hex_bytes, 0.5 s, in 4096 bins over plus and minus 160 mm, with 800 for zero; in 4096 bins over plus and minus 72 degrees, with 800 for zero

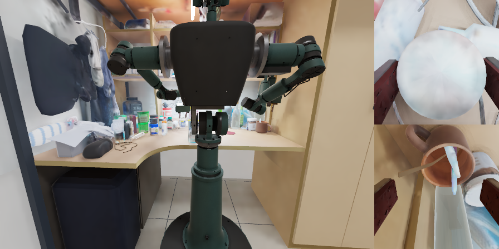R 611 110 1080, 16 92 36, -92 1 40, 61. L -42 197 1325, -14 85 51, 96 -1 28, 51. Camera 304, 0 20 98, 100 0 0

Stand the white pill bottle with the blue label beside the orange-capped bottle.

8008008008008008004DD91A79E5BE7BE7F48948B6
